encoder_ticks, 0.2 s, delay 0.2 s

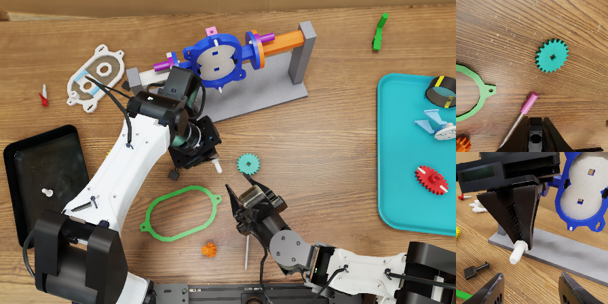R joints 68 85 14 61 36 -5, 222 35 163, 84 53 -12, 54 -82 19, 40. L joints -18 96 74 -61 20 -45, 292 89 144, 1 -37 -93, 40 -85 34, 10. Camera 30 42 908, 33 2 -94, -2 -100 -2
2827,3018,2207,2740,2463,1993,40,1842,3136,2887,1356,2274,1539,10

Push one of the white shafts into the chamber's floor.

2816,3036,2206,2743,2450,2003,40,1816,3194,2952,1339,2227,1414,0
